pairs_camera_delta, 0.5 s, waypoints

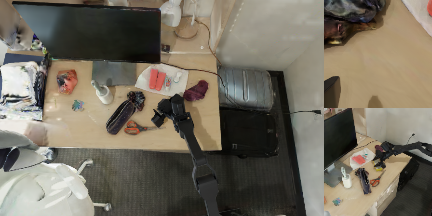R -12 -11 1188, -56 -35 75, 68 -71 18, 66. Camera 1183, 0 -31 -95

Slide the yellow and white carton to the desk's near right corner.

position x=-4 y=-2 z=+7 rotation rx=-0.7 ry=+0.1 rz=+0.7 grip=+1
